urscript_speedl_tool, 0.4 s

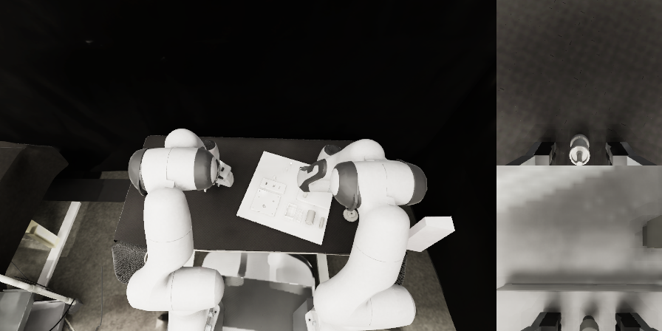R 328 1120 656, 0 100 0, 94 1 -35, 40. L -159 1134 691, -1 100 0, 94 0 -35, 38. Camera 1152, 1 82 57, 100 -1 0

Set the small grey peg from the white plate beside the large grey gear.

speedl(in_tool([-0.001, -0.001, 0.000, 0.00, 0.00, 0.00]), a=5) # right
rq_move(126) # right
speedl(in_tool([0.000, 0.000, 0.000, 0.00, 0.00, 0.00]), a=5) # left
rq_move(133) # left
